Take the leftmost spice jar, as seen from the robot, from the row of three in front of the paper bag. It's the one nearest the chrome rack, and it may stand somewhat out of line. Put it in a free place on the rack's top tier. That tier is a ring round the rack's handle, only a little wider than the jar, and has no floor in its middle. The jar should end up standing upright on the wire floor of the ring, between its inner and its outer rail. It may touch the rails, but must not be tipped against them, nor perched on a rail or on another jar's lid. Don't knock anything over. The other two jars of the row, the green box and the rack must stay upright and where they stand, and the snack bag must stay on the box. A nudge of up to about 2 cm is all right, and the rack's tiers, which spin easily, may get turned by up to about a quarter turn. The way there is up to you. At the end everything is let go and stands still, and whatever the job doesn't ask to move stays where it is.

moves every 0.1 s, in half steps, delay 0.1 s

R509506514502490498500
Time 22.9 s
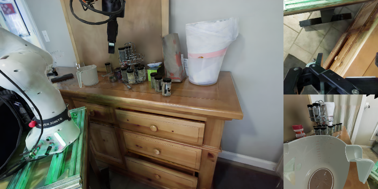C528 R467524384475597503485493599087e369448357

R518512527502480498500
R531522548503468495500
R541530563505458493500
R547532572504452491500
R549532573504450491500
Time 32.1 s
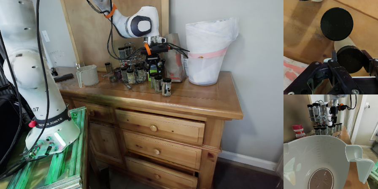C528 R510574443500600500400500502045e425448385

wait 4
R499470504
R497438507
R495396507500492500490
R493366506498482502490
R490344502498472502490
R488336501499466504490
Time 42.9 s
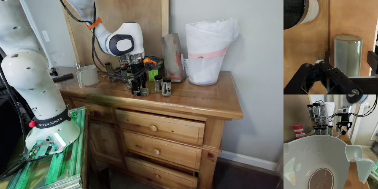C528 R490589421504600498461500408066e415444377

R468492513482502457500
R466492514482502455500
R472492510483504453500
R481494506484504454500
R493494497486506464500
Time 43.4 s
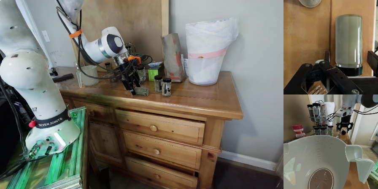C528 R483588424530594487463499407066e410443376

R501492496487506468500
R505490495487506468500
R505490497486504466500
R506492501490504472500
R505492503492502473500
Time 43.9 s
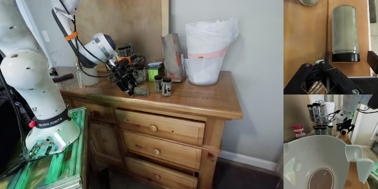C528 R480588424546587480461499408066e407443378

R505494505492502473500
R507496505493502479500
R510496506495502485500
R512498508498502490500
R516498507498502492500
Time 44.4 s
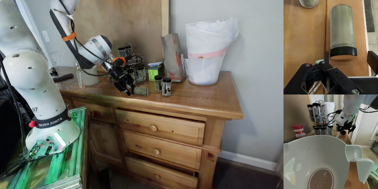C528 R478588424553581476461499408066e406443379

R516498507498502492500
R516498507498502492500
R514500509499500494500
R512502510
R508504507
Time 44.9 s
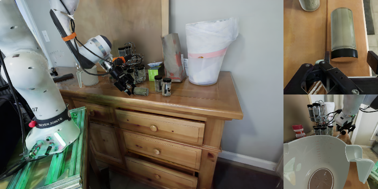C528 R479587425556579475460499408066e406443379

R506504501
R504504499
hold
hold
hold
